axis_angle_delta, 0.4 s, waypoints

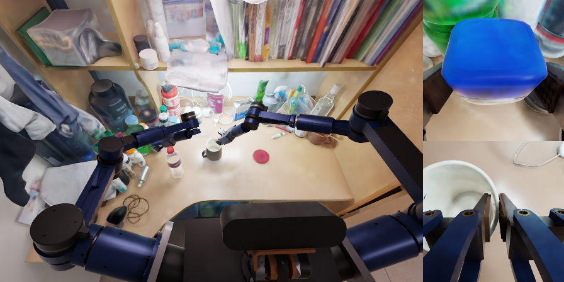R 541 31 92, 35 35 -87, 77 -64 5, 8. L 566 384 58, 29 71 -64, 93 -38 0, 62. Camera -56 91 985, 56 -2 -83, -4 -100 0

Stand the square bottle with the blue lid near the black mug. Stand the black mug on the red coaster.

right position: 0.0 0.0 3.0; rotation: 0.70 -0.71 -0.06 0.4; gripper: 0.0
left position: 0.0 -1.0 3.5; rotation: -0.20 0.96 -0.18 0.2; gripper: 3.6
